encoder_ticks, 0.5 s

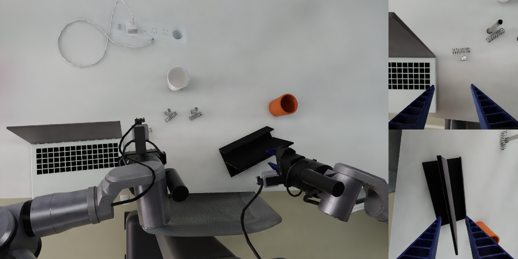R joints -30 -84 45 -141 -53 67 -126, 283 -251 150, 24 13 -96, 93 27 27, 44. L joints -46 58 -59 -133 38 91 4, 316 169 123, 37 3 -93, 9 -100 0, 64. Camera 292 202 912, 11 -25 -96, -3 -97 25
1704,1091,2557,446,1448,2814,614,44,1528,2703,1377,534,2482,3078,2091,64

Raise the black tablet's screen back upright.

1703,1071,2572,450,1461,2805,544,34,1528,2703,1377,534,2482,3078,2091,65
